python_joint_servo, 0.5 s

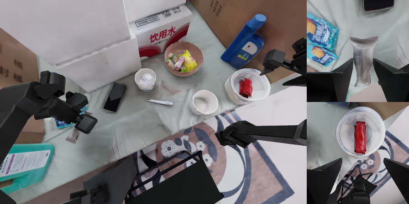R joints -53 83 83 -86 0 0, 154 -506 205, 5 -6 -100, -79 -62 -1, 85. L joints -9 103 81 -73 -5 38, 307 280 104, -7 10 -99, -73 -69 -2, 38. Camera 117 20 594, 30 -12 -95, -37 -93 0
right.servo_j([-0.916, 1.449, 1.453, -1.499, -0.008, -0.006])
right.gripper.move(0.085)
left.servo_j([-0.150, 1.797, 1.416, -1.271, -0.090, 0.660])
left.gripper.move(0.038)

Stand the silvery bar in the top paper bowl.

right.gripper.move(0.086)
left.servo_j([-0.576, 1.948, 1.667, -0.922, -0.058, 0.408])
left.gripper.move(0.034)
